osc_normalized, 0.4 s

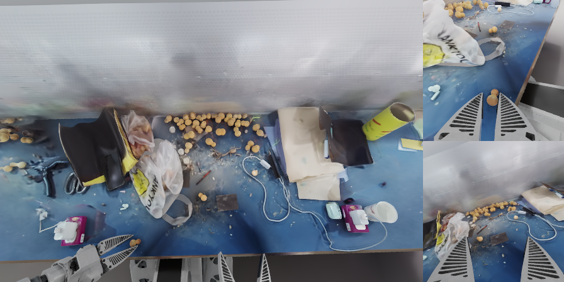R 102 -251 163, 92 1 -39, -10 -95 -28, 119. L 147 121 23, 33 -55 -77, -86 -50 0, 31. Base. Camera 174 -167 786, 43 -2 -90, -4 -100 0

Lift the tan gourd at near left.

[0.000, 0.000, 0.000, 0.000, 0.000, 0.000, -0.98, -0.012, -0.010, -0.008, -0.001, 0.001, 0.000, 0.67, 0.000, 0.000, 0.000]
